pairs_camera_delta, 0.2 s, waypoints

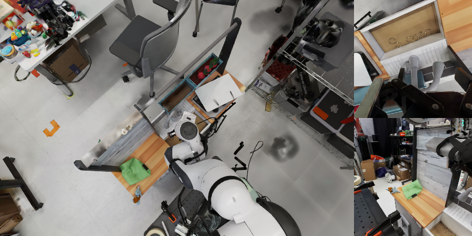R 17 68 1047, -8 6 100, -91 39 -10, 89. Camera 1285, 0 -27 -96

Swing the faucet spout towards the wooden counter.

done
